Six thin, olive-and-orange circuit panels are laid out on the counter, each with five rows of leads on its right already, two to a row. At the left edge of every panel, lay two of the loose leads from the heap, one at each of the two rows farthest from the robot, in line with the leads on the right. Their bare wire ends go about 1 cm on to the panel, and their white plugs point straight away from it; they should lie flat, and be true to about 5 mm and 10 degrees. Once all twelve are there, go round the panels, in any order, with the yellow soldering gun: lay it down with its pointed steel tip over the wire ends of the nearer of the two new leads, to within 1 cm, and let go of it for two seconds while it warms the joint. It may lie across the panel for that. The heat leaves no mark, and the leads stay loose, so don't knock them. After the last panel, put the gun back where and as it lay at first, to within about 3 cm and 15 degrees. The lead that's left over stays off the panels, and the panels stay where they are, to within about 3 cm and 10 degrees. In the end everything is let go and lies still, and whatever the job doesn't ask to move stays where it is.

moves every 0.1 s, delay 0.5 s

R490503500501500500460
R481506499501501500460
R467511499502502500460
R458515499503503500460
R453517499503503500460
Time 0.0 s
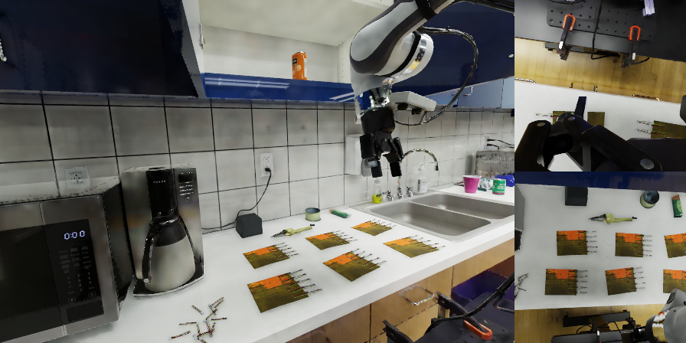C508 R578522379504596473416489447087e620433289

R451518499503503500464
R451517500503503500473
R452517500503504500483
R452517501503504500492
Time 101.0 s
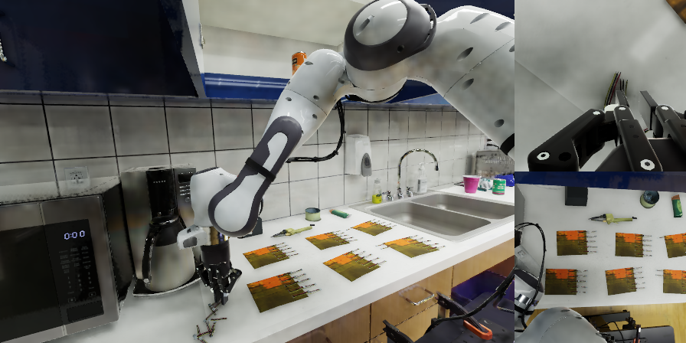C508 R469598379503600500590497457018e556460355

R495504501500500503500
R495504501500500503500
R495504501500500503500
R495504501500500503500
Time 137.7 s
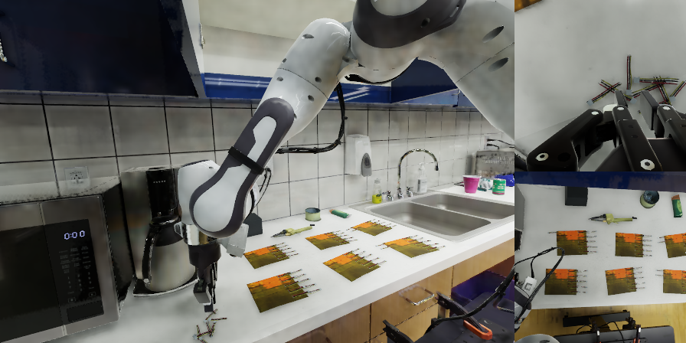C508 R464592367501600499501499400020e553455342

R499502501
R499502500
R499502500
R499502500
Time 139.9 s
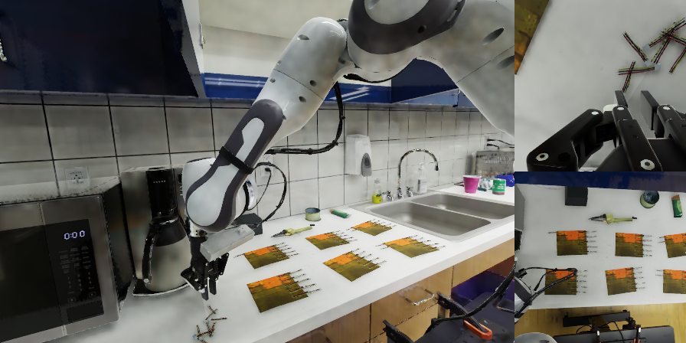C508 R461591376497600501438499422020e551456340

R498503503499507497500
R498503501499503496500
R499503500498502496500
R499502499498501496500
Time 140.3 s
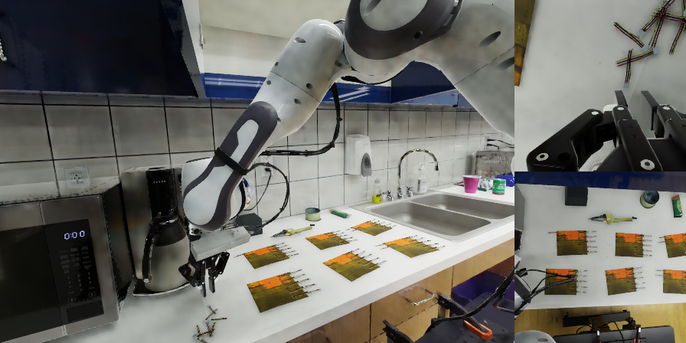C508 R460591379497600501421498438020e549457340

R499502500498501497500
R499502500
R499502500
hold
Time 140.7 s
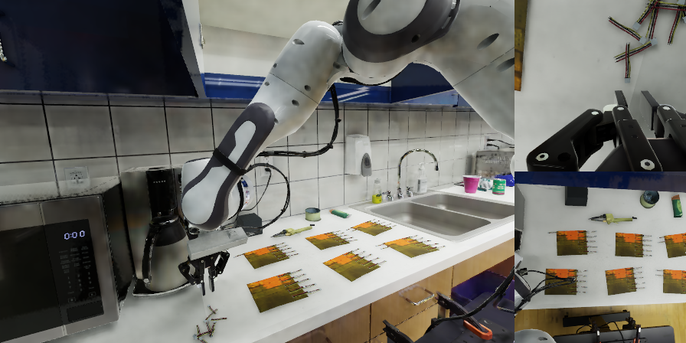C508 R459591380497600502417498444020e548458339

hold
hold
hold
hold
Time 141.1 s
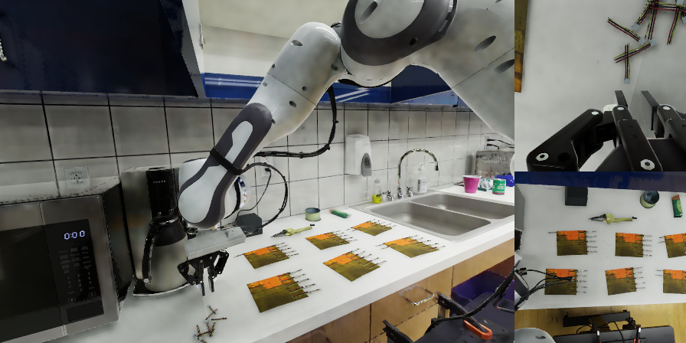C508 R459592380499600500416500445020e548459340

R502506496500499500500
R504512493
R505517491500498500500
R505519490
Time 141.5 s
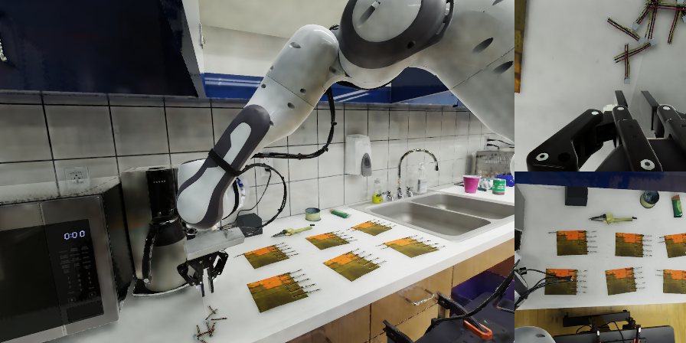C508 R459592380500600500416500445020e547460340

R504518492501498501500
R502515495501497502500
R501512497502498503500
R500510499502498503500
R500509500502498503500
R500508500502498503500
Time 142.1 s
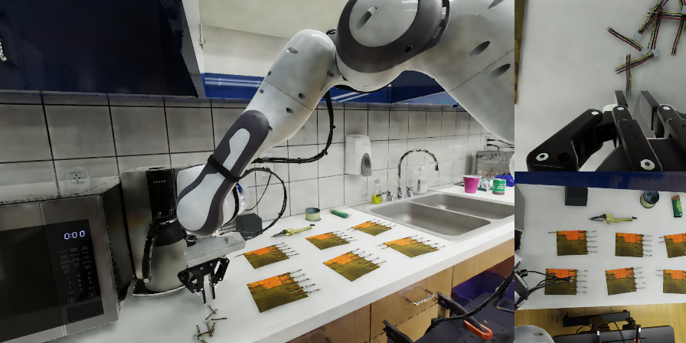C508 R460596378502600499417501444020e546461340

R500506501502498503500
R500504501502498503500
R500504501502498502500
R500504501502498502500
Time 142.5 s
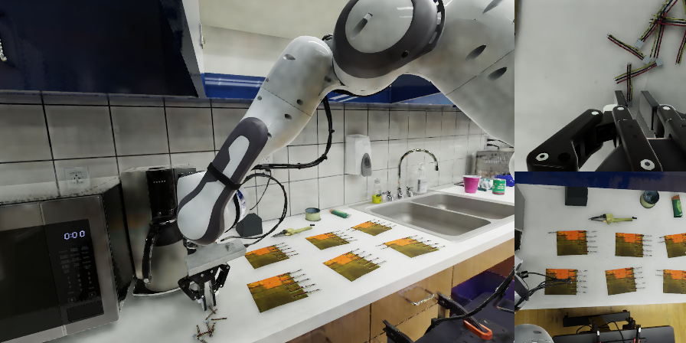C508 R461600376502600499417501444020e545462340

R500504501502498502500
R501504501502498502500
R502504500501498502480
R503503500501499501480
R503503499500499500482
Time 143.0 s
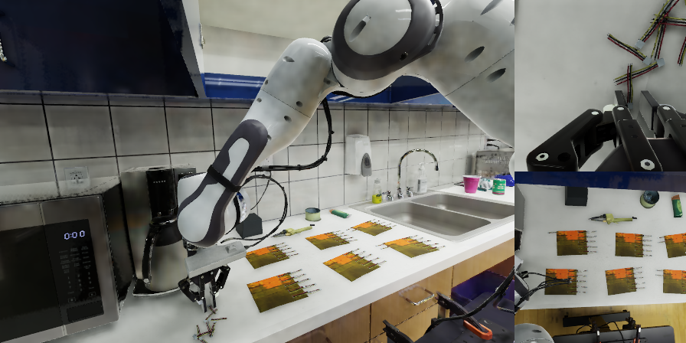C508 R460601376502600499417501444020e544463340

R503501499500499500492
R503501499500499500495
R503501499500499500495
R503501499500499500495
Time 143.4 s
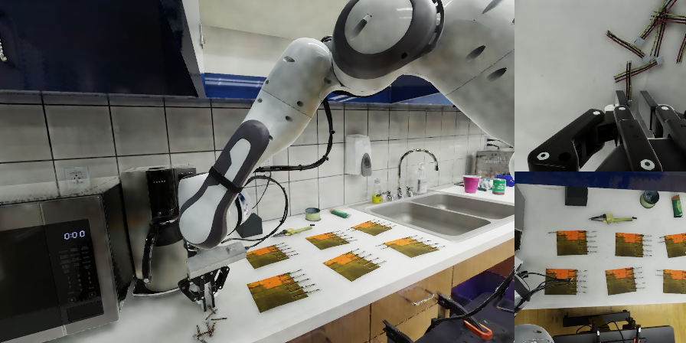C508 R460601377500600500418500443013e545463340

R503501499
R503501499
R503501499
R503501499
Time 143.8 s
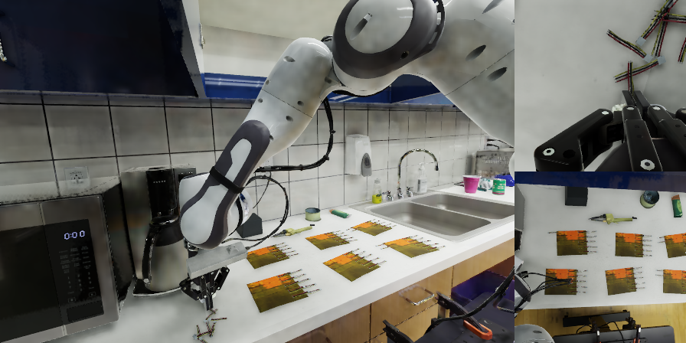C508 R460601377500600501418500443006e545462340

R503496499
R503492499
R503486499
R503480499
R503472499
R504464498
R505468498
R508475497
R509482496498499497495
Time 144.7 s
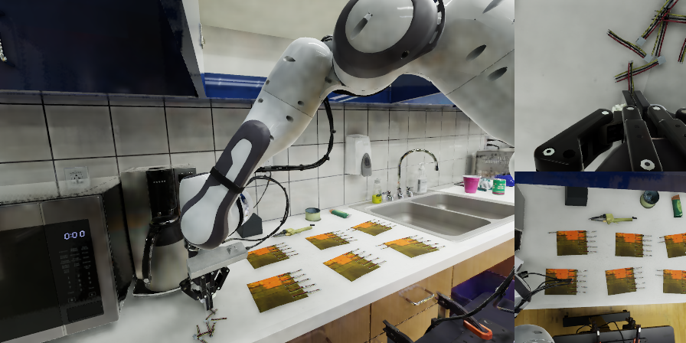C508 R460600377499600501418500443006e545462340

R509487496498499497495
R509489496498500497495
R508489496498500497495
R506489497
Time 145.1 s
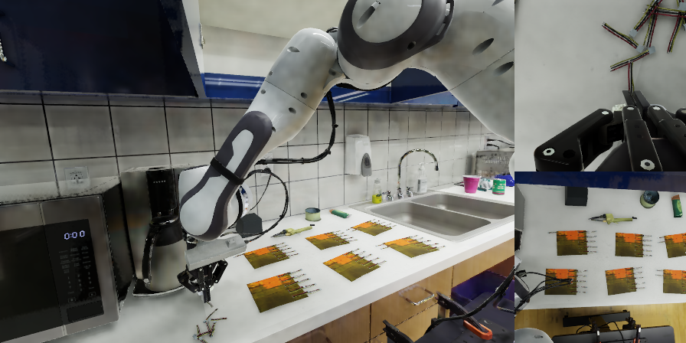C508 R458595378497600502418499443006e546460339

R504491498
R502495499
hold
R500502499
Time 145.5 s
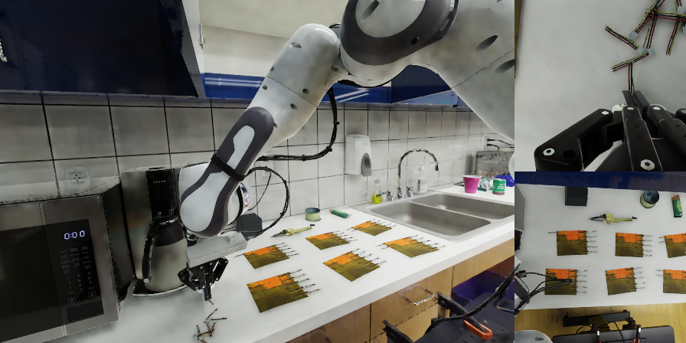C508 R460594377498600501418499443006e547459339

R500503500
R499502500
R498502500
R497501500
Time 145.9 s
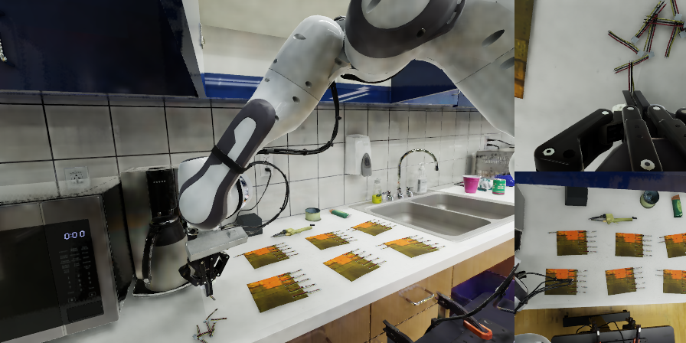C508 R461591377500600501418501443006e549457338

R497501500
R497501500
R498501500
R498501501
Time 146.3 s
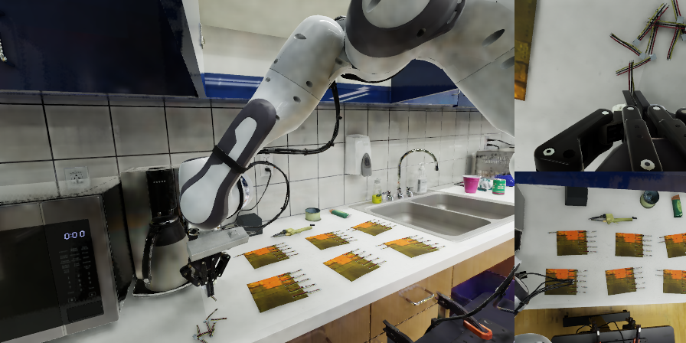C508 R461591377500600500418501443006e549457338

R498501501
R500501510500493500495
R503501520500487500495
R505501531500481500495
R507502538501477500495
R507503541501474500495
R507504542501473499495
R507504541501472499495
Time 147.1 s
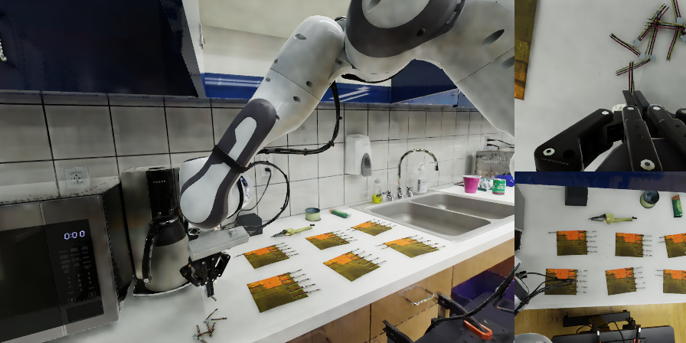C508 R462591377500600500420500440006e549457339

R507504541501472498495
R507503541501472498495
R506503541501472498495
R506503541501472498495
